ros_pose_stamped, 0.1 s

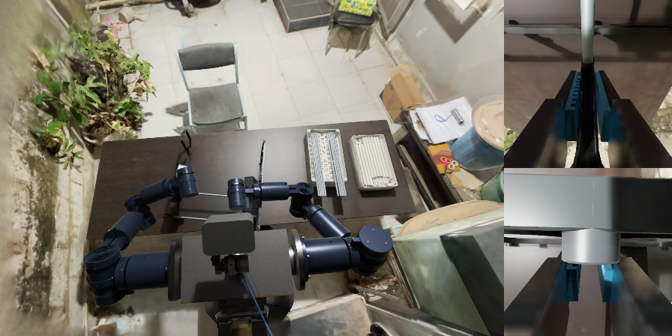R 271 -87 119, -4 -29 -96, -99 12 0, 11. L 361 319 139, 6 41 -91, -99 16 1, 11. Camera 1 -48 1277, 37 -2 -93, -8 -100 -1
right_pose: {position: {x: 0.2708, y: -0.0867, z: 0.1187}, orientation: {x: 0.654, y: -0.742, z: 0.097, w: 0.111}}
right_gripper: {position: 0.0111}
left_pose: {position: {x: 0.3609, y: 0.3186, z: 0.1392}, orientation: {x: -0.633, y: 0.745, z: 0.141, w: 0.157}}
left_gripper: {position: 0.0110}

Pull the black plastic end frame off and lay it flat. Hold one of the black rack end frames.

right_pose: {position: {x: 0.2709, y: -0.0867, z: 0.1187}, orientation: {x: 0.654, y: -0.742, z: 0.097, w: 0.111}}
right_gripper: {position: 0.0000}
left_pose: {position: {x: 0.3858, y: 0.3284, z: 0.1562}, orientation: {x: -0.636, y: 0.743, z: 0.137, w: 0.157}}
left_gripper: {position: 0.0000}
